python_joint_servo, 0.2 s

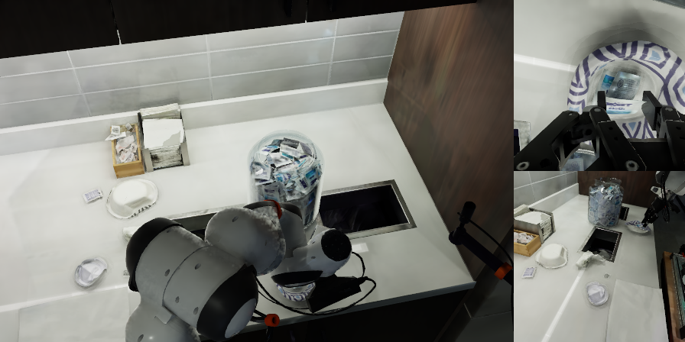R joints -36 -5 -12 -154 41 153 -102, 310 -298 53, 31 10 -95, -30 96 0, 41. Camera -359 -95 1322, 63 -8 -77, -13 -99 0
arm.servo_j([-0.624, -0.083, -0.211, -2.695, 0.709, 2.666, -1.772])
arm.gripper.move(0.041)

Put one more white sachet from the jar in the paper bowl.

arm.servo_j([-0.611, -0.056, -0.213, -2.691, 0.801, 2.690, -1.829])
arm.gripper.move(0.002)
